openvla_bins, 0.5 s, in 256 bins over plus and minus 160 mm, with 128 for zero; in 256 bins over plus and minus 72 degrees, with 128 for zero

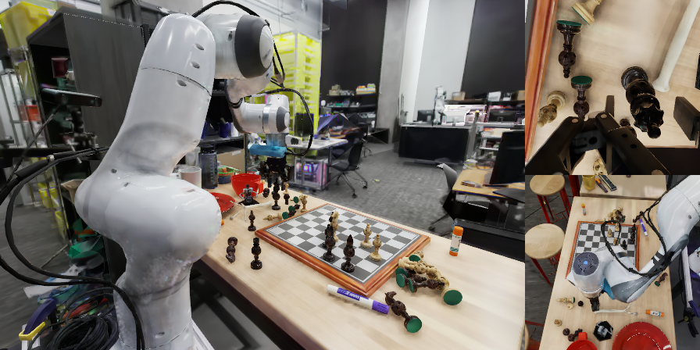R 54 47 1014, 0 97 26, -83 -14 54, 55. Camera 399, 0 -97 -26

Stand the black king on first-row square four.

128 128 127 128 128 128 45
